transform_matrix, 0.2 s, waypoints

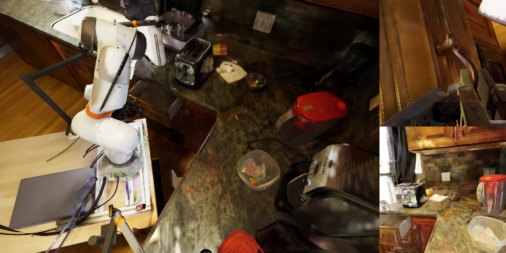R 76 357 75, 73 -7 -68, -64 -40 -65, 15. Camera 229 -403 1067, 11 51 -85, 98 -21 0
matrix: 0.224 -0.645 0.731 0.076 -0.915 -0.398 -0.071 0.357 0.337 -0.653 -0.679 0.075; gripper: 0.015

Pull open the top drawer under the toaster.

matrix: 0.198 -0.632 0.749 0.070 -0.915 -0.393 -0.090 0.346 0.351 -0.668 -0.657 0.075
